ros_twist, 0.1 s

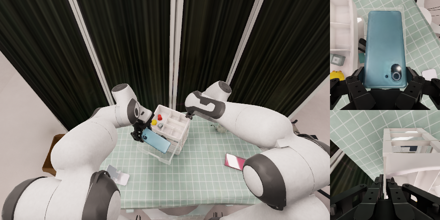R 561 -80 248, 21 37 -90, -88 48 -1, 5. L 432 160 253, -13 -25 -96, -87 49 -1, 72. Camera -45 71 1073, 62 -2 -79, -3 -100 0

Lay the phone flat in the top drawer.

right_twist: {linear: {x: 0.000, y: 0.000, z: 0.000}, angular: {x: 0.00, y: 0.00, z: 0.00}}
right_gripper: {position: 0.000}
left_twist: {linear: {x: 0.008, y: -0.011, z: -0.031}, angular: {x: 0.00, y: 0.00, z: 0.00}}
left_gripper: {position: 0.032}
